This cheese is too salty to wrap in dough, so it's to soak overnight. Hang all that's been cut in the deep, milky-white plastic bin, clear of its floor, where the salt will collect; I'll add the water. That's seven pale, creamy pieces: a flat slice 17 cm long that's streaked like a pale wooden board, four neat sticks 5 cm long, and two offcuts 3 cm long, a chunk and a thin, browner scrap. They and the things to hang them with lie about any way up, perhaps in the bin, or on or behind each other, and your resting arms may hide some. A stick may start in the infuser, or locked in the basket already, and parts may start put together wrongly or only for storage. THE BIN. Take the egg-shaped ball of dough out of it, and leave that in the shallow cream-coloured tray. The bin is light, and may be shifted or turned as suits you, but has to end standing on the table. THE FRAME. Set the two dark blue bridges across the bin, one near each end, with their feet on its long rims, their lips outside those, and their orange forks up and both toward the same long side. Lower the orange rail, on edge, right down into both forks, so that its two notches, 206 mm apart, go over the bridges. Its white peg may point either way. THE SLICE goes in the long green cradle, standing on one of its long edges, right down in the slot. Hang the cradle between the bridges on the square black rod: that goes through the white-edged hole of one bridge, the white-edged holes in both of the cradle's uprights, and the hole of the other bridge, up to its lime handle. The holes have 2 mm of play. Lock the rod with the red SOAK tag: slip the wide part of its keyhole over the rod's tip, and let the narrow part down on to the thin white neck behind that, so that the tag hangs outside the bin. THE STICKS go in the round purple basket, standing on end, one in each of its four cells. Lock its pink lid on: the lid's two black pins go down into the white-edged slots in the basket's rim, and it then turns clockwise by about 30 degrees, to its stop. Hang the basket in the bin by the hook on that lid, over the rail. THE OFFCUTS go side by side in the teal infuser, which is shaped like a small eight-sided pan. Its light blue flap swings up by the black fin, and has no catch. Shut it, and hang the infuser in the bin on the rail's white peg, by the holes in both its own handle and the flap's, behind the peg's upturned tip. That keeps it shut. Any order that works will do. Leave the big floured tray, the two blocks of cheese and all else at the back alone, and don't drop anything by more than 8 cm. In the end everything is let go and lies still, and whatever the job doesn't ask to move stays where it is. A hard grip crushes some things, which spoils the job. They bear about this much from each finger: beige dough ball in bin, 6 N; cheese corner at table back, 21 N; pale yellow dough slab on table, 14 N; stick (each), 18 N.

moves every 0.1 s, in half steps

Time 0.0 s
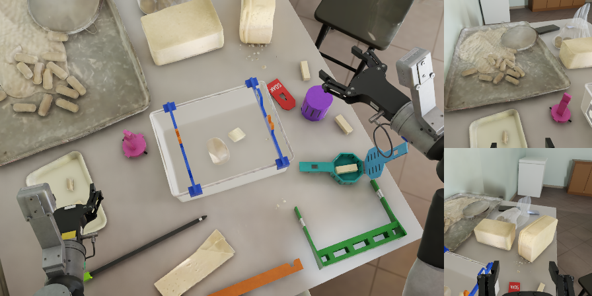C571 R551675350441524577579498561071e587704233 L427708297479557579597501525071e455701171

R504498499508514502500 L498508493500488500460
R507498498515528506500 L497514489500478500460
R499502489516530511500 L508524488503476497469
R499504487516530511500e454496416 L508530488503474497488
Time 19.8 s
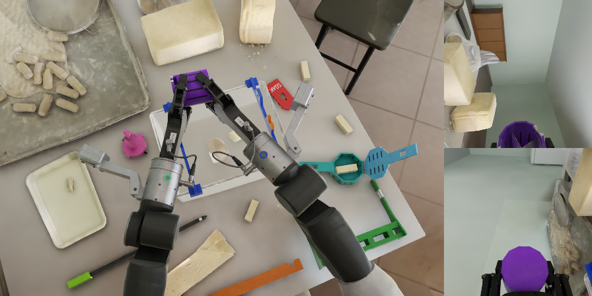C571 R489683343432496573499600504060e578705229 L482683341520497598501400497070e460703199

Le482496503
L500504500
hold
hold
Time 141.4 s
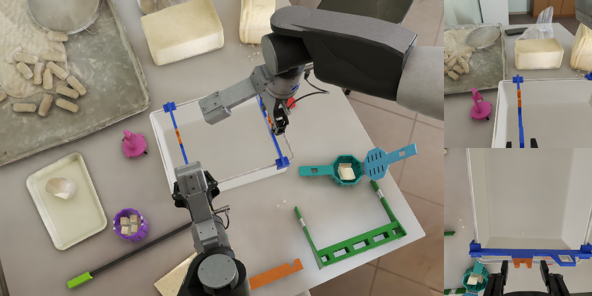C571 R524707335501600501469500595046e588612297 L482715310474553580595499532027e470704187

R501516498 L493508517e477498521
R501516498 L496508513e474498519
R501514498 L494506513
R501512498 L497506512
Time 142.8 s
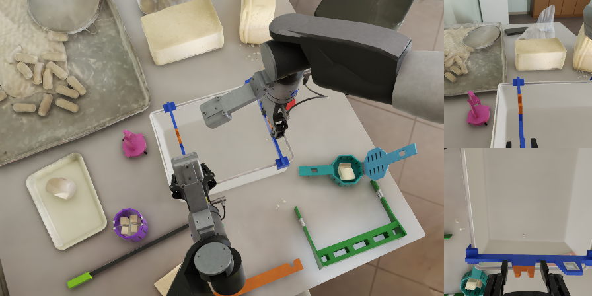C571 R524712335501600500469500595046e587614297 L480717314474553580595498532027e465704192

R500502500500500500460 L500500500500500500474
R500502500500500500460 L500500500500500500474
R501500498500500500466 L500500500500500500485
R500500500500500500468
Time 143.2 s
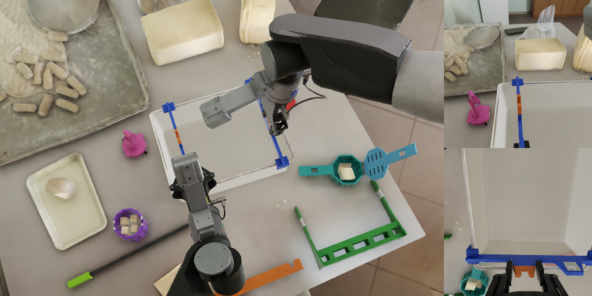C571 R524712335501600500469500595033e587614297 L480717314474553580595498532006e465704192

R500500500500500500468
R500500500500500500468
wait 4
R500484500 L500490500
R500468500 L500480500
R499462502502490501490 L498474501
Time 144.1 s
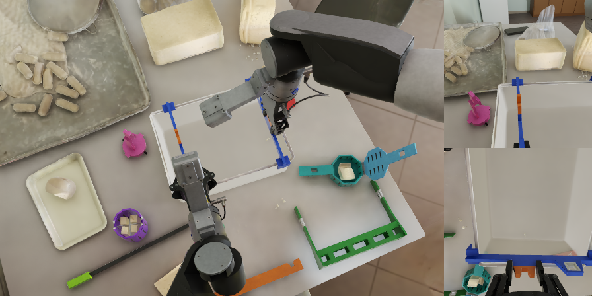C571 R524709334501600500468500595033e588612297 L480716314474554580595499532006e465704192

R499468504503480503490 L494474500
R501480504503470505490 L486482498499500502496
R503488505505466506490 L480490496
R503492503505464504490 L476494495
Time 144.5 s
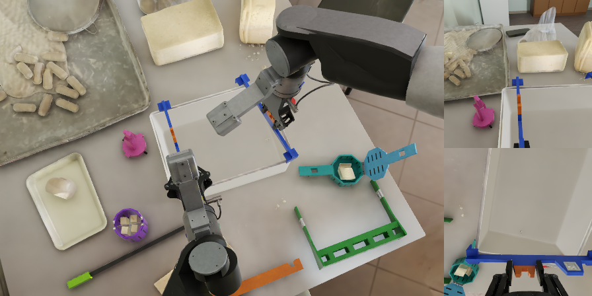C571 R524705335498600502448497585033e590610296 L478713313473554580595500532006e464704192

R504492501505462506490 L477496493501500502496
R503492503505462506490 L485498496
R503492505505464504490 L494498498
R501492504507464504490
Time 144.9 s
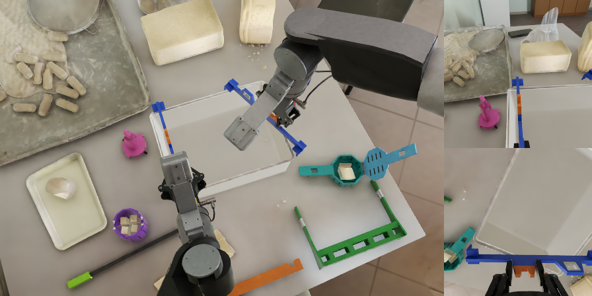C571 R524705335494600505426492567033e593609294 L475713313473554580595501532006e463704191

R503492505507464504490
R505492506507464504490
R502490507509464505490
R503490505509464505490
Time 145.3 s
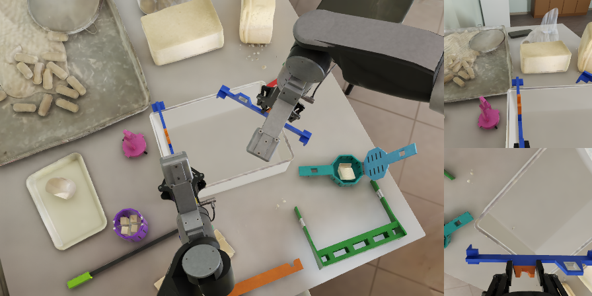C571 R525704336489599508411487544033e597609293 L475713313473553580595501532006e463704191

R503490505509464505490e526512495
R502492507510464503490e526516495
R497492503509464505490
R497494503509464505490
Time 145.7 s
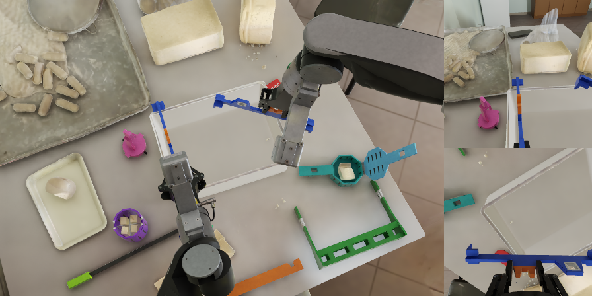C571 R525703337485598511403483517033e601611292 L475713313473553580595500532006e463704191

R499494504512464503490
R498494506512464501490 Le491498504
R499496504512464501490 Le491498504
R500496506512464501490e518516497
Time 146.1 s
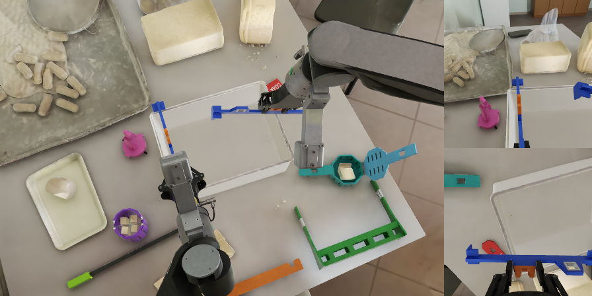C571 R525702338480597515402482489033e603612291 L475713313473553580595500532006e462704191

R500496506512464501490e520518497
R494498505510464501490
R495500503510464501490
R494500505511464499490
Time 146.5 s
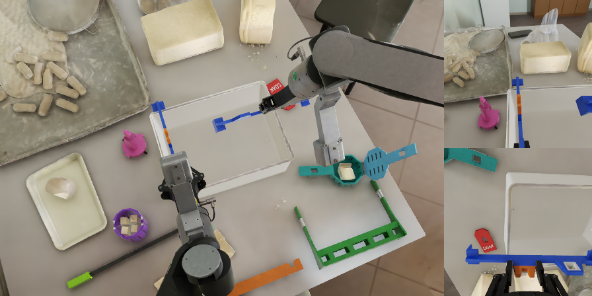C571 R525703339476596517409484461033e606614291 L475713313473553580595500532006e462704192

R497502503509466496490
R494504505510464495490
R494504507510464495490
R494504505510464495490
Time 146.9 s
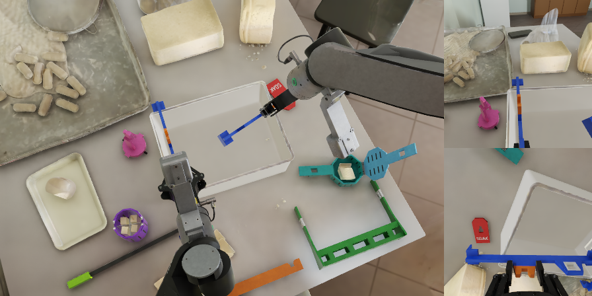C571 R524704340476595518422492437033e605616292 L475713313473553580595500532006e462704192

R494504505510464495490
R493502504506464493490
R493498504504466493490
R493494504505466491490e473478507
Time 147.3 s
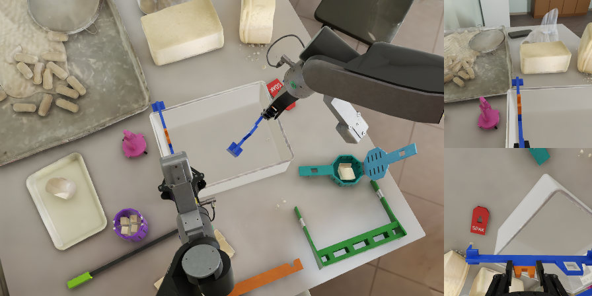C571 R524705340477596515441499419033e603617293 L475713313473553580595500532006e462704192

R493494504503464488490e465466505
R495490509506464487490
R494488507504466487490
R494492505501464488490
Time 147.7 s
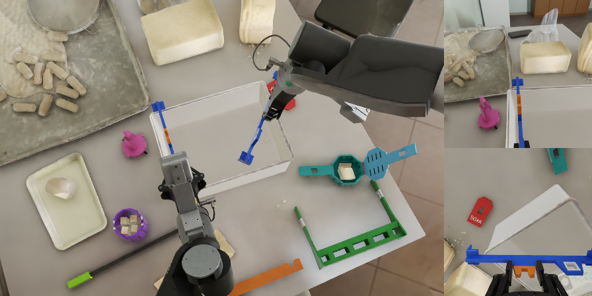C571 R523704340482598511465504406033e597611294 L475713313473553580595500532006e462704192

R494492507503464488490
R496496507501464488490e458468500
R494498505499464487490
R496498507499464487490
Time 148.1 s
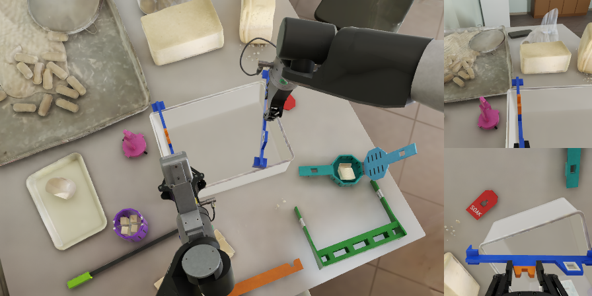C571 R522705340488599506492505400033e588606295 L475713313473553580595500532006e462704192

R494500507499464487490
R494502507498464487490e469506508
R494502505497464489490e472516511
R487506501495466490490
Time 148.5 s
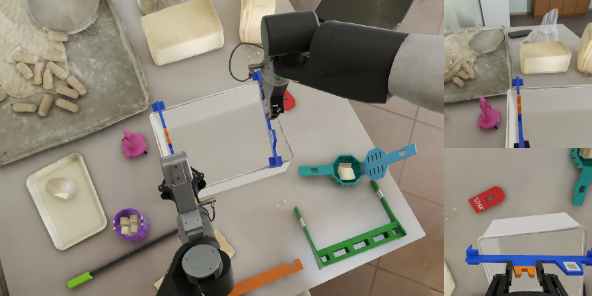C571 R522705341496600501519502402033e581606296 L475713313473553580595500532006e462704192

R489506501495464488490
R495504503498478493490
hold
hold
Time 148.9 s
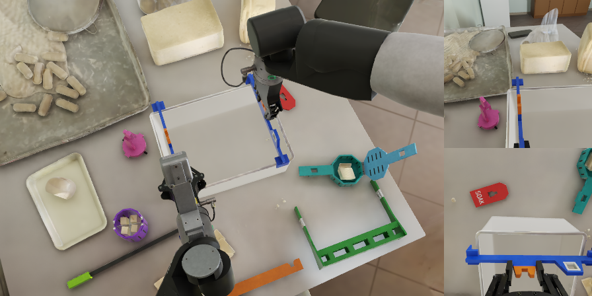C571 R521706341500600499531499405033e577606296 L475713313473553580595500532006e461704191

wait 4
R500506500500502500490 L500510500
R502514499 L502518499500502500496
R503512497 L502516499
R501512496 L501514498
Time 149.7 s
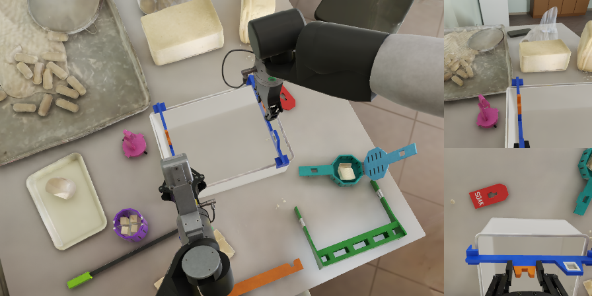C571 R521708341500600499530499405033e577607297 L476715313474553581595500531006e460703191

R501512498 L500514500
R501514498e507518506 L501518498
R501508498e509516505 L501512498
R497510497 L502508499
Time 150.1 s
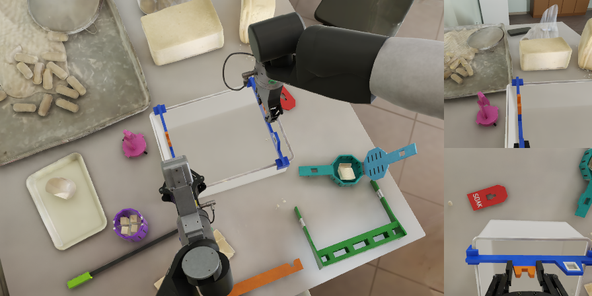C571 R522710341501600499530499405033e578609297 L475717312474553580595500531006e460703190

R496510499
R498512499
R498508499
R496502499
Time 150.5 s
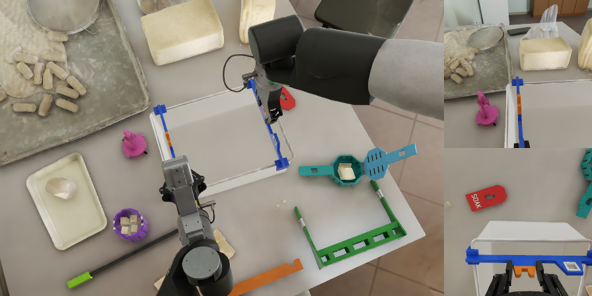C571 R522712341500600499530499405033e578610298 L475717312474553581595500531006e460703190

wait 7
R501502498501502498516 L500500500500500500514
R501502498501502498516 L500500500500500500512
R501502498500500500514 L500500500500500500509
hold
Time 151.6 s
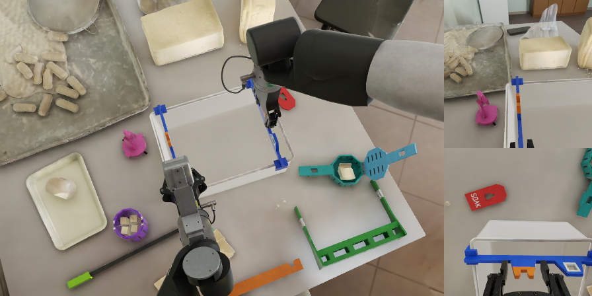C571 R521712340501600500530499405047e577611298 L476718312474553580595501531017e460703190

hold
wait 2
R500480500 L505478483
R500464500 L511460463
R501456504 L508450452
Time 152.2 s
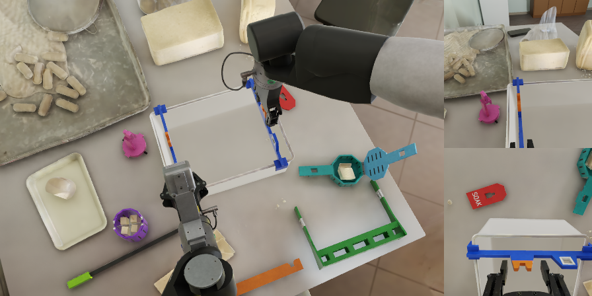C571 R521708340501600499530499405047e578609297 L477713308474553580595501531017e461704188

R501456504 L502452451
R501474504 L486466463e514500467
R501490502 L477482479e510500472
L475492485
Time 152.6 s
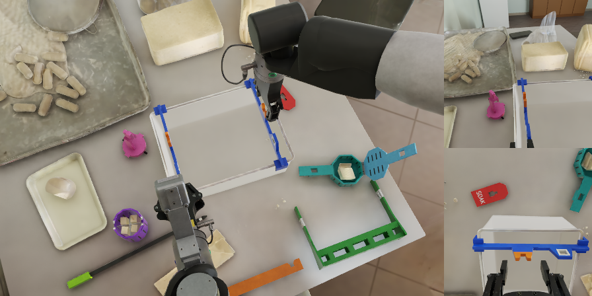C571 R521703340500600499530499405047e578606296 L475707302474553581595500530017e462704182

L479492488
L484494491
L486494492
L486494492
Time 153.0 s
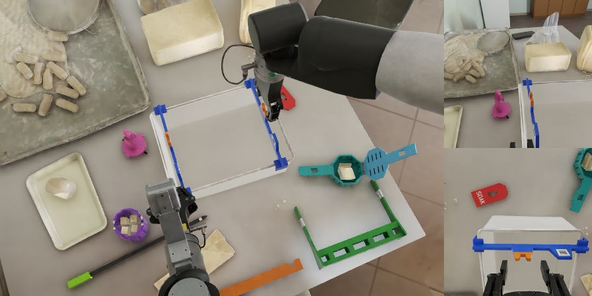C571 R521703340500600500530499404047e578606296 L472706300474553581595500531017e461703180

L486494492
L486496492
L491496495
L494498498e509500496
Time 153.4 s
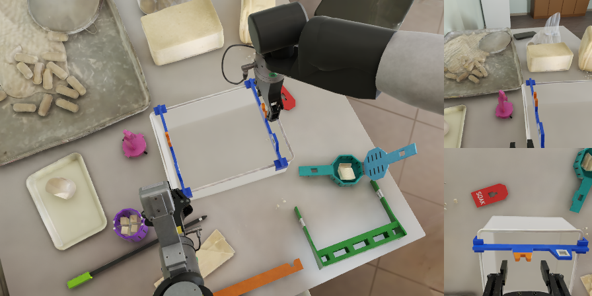C571 R521703340501600500530499404047e578606296 L470705299474553581595501531017e460703179

hold
hold
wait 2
L500498500e502500501
L499500502501500498500e503500497
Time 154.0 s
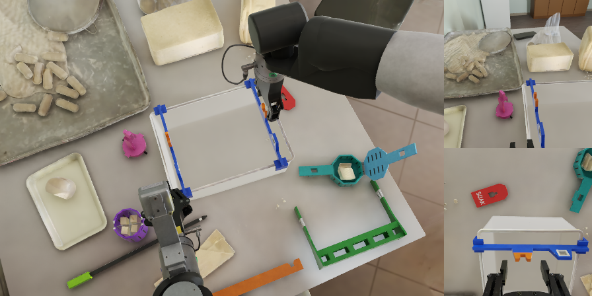C571 R521703340501600500530499404047e578606296 L470705299474553581595500531017e461703178

L500500506504502495500e504500493
L501500511508502494500e505500489
L502498513510502493500e506498487
L504500514511504491500e506498485
